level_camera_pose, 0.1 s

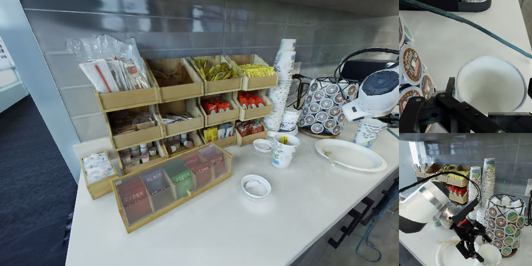R 728 284 616, 68 55 48, 56 4 -83, 88. Camera 418, -1 47 88, 100 2 0
R682571404568555548556504417088

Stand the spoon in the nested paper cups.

hold
